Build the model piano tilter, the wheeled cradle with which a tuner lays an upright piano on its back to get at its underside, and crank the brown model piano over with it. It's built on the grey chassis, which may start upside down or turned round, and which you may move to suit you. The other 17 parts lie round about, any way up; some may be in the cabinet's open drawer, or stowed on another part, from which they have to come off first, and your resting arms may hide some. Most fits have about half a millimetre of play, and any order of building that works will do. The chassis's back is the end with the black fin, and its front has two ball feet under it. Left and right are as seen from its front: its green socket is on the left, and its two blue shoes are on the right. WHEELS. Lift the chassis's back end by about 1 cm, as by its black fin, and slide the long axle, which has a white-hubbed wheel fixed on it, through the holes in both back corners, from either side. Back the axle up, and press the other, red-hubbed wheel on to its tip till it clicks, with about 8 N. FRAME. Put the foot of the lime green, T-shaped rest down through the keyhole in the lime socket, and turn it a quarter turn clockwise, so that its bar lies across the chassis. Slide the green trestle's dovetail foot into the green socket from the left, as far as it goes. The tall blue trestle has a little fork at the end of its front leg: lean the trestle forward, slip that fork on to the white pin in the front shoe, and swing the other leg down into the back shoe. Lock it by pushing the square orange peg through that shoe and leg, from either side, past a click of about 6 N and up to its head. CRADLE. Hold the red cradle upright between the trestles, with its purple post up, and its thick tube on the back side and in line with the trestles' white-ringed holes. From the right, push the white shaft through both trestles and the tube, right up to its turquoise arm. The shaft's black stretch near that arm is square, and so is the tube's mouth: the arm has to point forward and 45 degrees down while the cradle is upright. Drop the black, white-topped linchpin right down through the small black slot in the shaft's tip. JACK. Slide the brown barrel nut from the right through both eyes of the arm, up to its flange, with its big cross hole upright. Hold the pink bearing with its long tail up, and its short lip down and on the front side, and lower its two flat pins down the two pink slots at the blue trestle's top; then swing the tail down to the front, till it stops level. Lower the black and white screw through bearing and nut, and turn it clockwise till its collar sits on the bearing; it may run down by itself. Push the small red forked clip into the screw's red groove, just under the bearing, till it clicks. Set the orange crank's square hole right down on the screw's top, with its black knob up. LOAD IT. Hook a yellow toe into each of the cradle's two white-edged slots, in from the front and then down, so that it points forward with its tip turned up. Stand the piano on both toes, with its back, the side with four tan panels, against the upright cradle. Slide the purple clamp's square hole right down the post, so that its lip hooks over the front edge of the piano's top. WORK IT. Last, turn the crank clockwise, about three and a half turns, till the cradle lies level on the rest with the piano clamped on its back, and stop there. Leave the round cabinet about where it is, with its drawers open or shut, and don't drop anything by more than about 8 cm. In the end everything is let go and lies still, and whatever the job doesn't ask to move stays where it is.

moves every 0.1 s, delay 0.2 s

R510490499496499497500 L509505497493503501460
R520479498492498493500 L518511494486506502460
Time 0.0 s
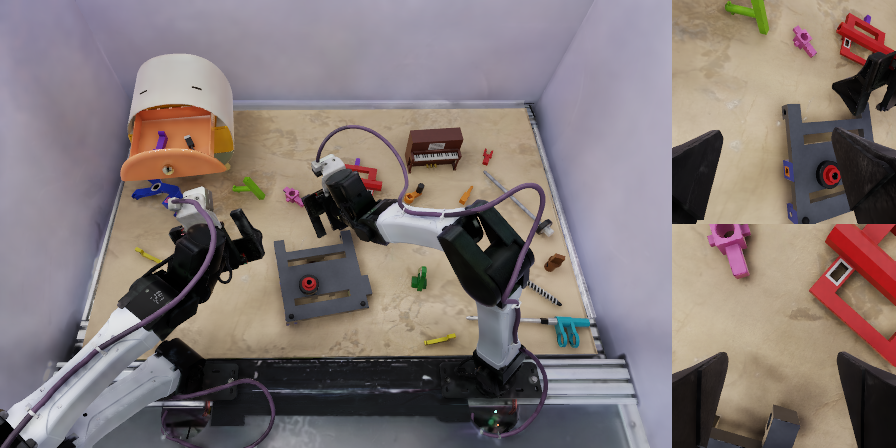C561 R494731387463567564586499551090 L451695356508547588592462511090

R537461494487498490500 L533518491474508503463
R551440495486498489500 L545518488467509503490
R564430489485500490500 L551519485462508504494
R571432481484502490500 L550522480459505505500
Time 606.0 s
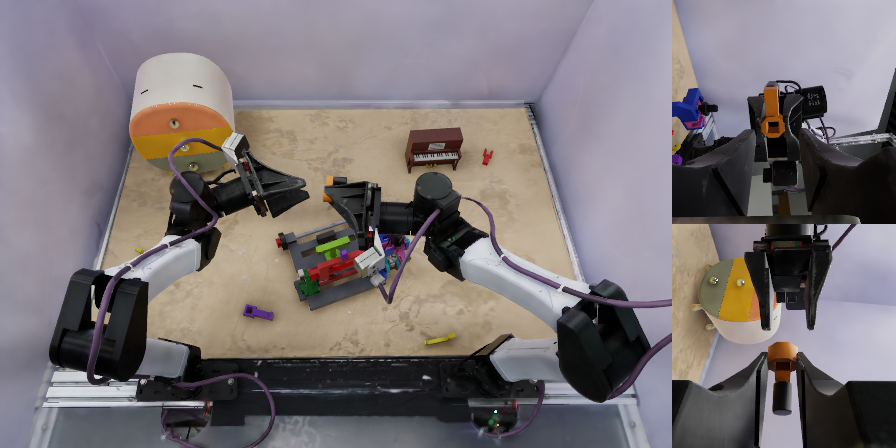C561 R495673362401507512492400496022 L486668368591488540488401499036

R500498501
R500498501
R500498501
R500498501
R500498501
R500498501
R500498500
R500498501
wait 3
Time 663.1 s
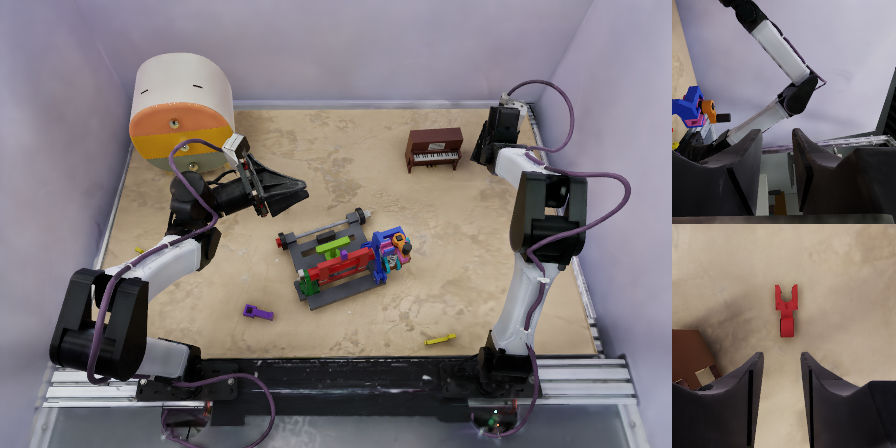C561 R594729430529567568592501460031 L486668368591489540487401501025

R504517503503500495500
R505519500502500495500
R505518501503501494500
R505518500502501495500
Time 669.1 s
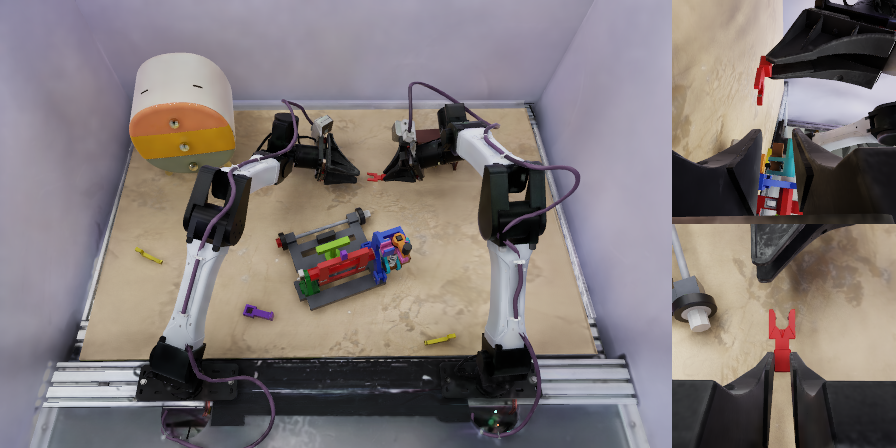C561 R529725408409542503502498600013 L515721411599515502515401505025

R495493494497498504490
R498496496498499502490
R499498499
R500498502
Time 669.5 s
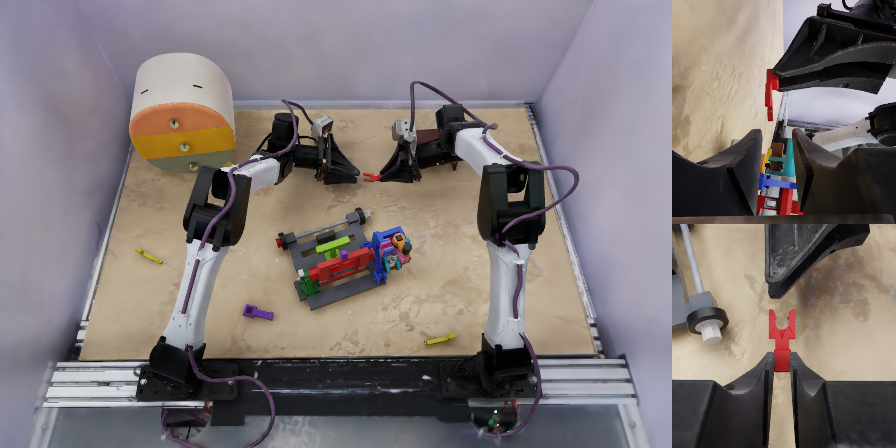C561 R527723406407537500500500600013 L515721411599515502515401505025

R501499503
R501499503
R501500502
R501502501
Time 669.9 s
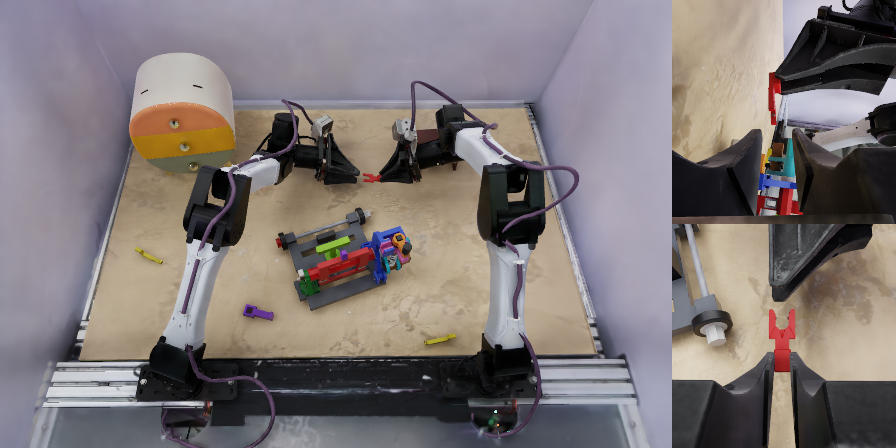C561 R526722406407536499500501600013 L515721411599515502515401505025

R501502501
R501502501
R501502501
R501502501
R501502501
R501502501
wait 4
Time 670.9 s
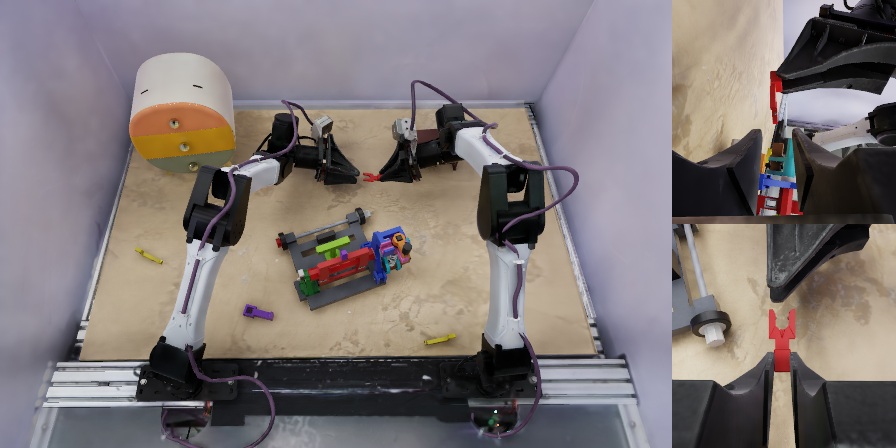C561 R526722406407536500500501600013 L515721411599515502515401505025

L506501501500499501500
L513502501499499502500
L512502501
L515503501498499502500
L516503502498499502500
L515504503498498502500
L514507503497498502500
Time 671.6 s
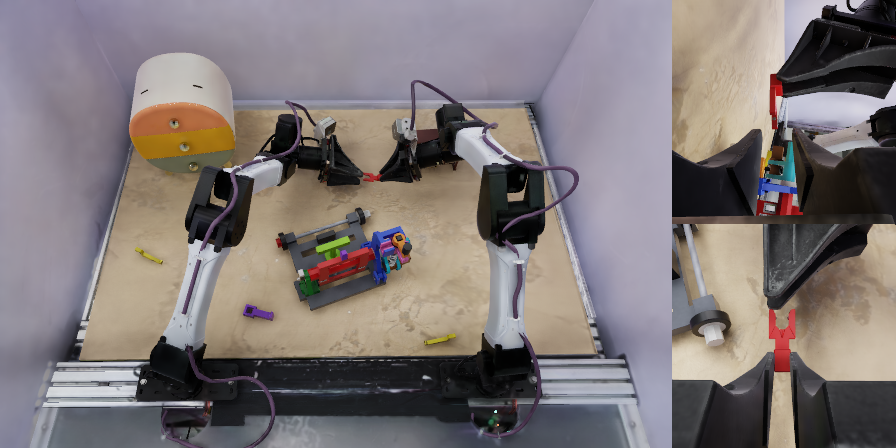C561 R526722406407536500500500600013 L517721410599516502516401505025

L512510503496498502500
L512510503497499502500
L513510504497499502500
L513510503497499502500
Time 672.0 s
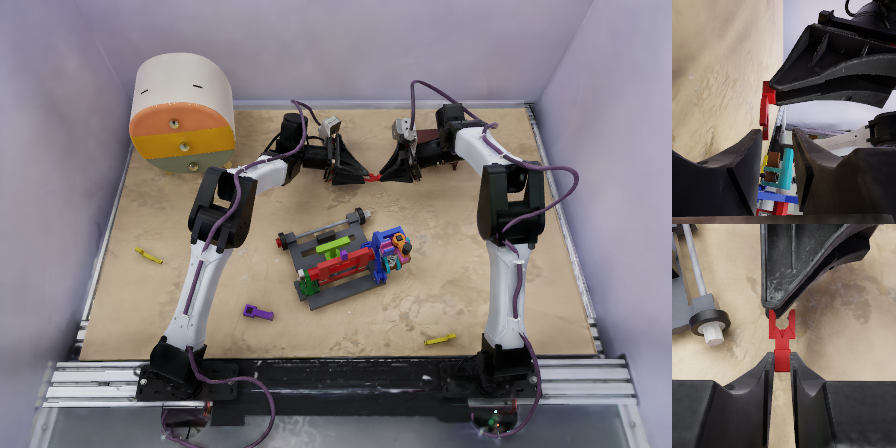C561 R527723406407536500500500600013 L520721410599517503517402507025

L510509502497499502500
L507510501497499502500
L505509502498499502500
L504509502
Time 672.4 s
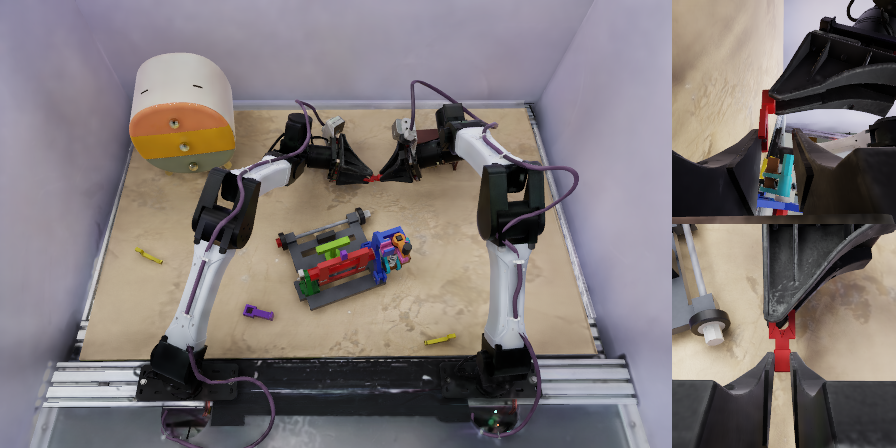C561 R527723406407537500500500600013 L523721411598517503517402507025

L504509502
L504509502
L503508501
L503506500
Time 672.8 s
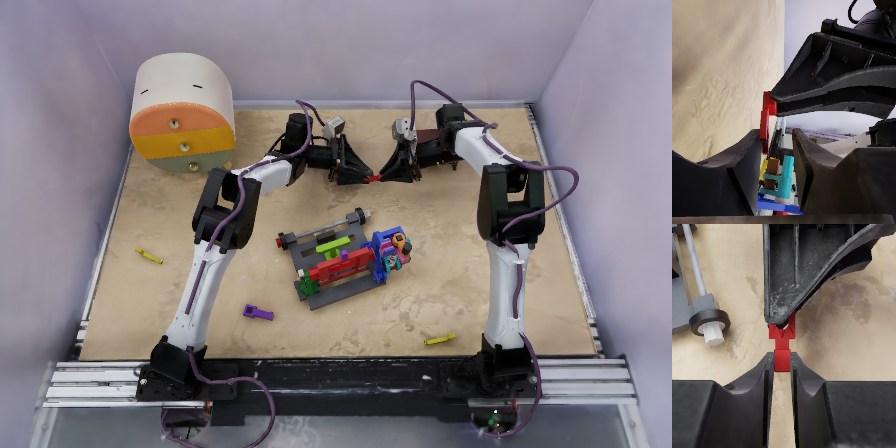C561 R527723406407537500500500600013 L523722411598518504518402508025

L501503500
hold
L500498501
hold
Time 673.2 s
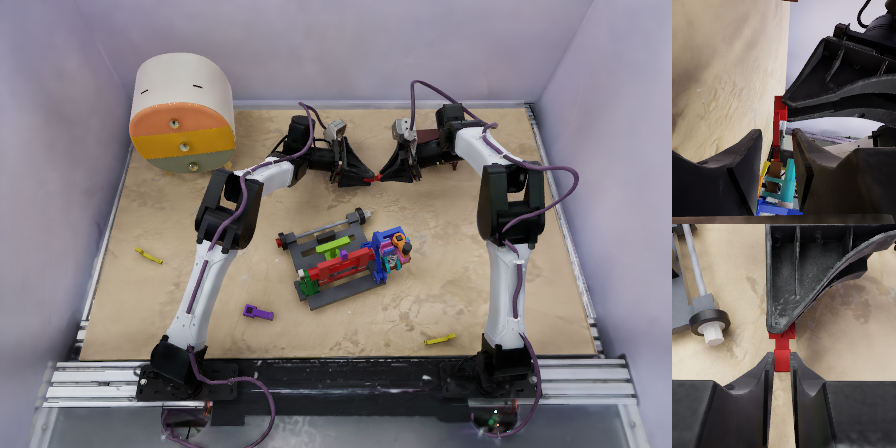C561 R527723406407537500500500600013 L524724411598519503519402510025

L500499500501500499474
L499499500500500500474
L500499500500500500484
hold
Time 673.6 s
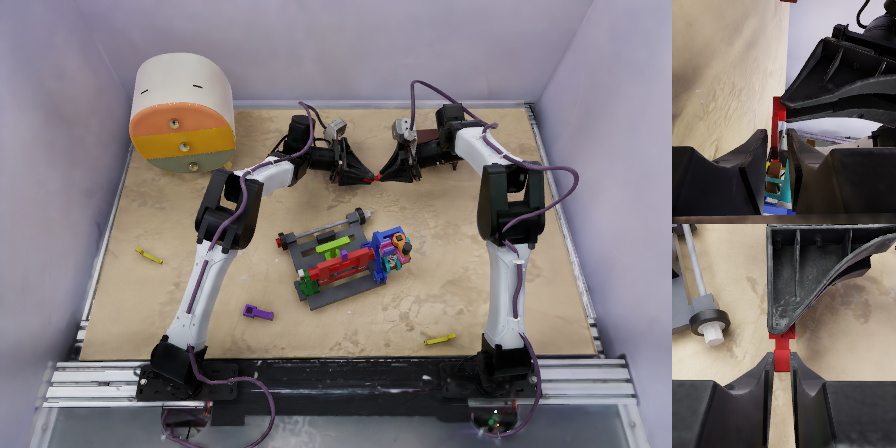C561 R527723406407536500500500600013 L524724411598519504519402510004

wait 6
R499500499500500500524
R500500499500500500524
R500500499500500500522
hold
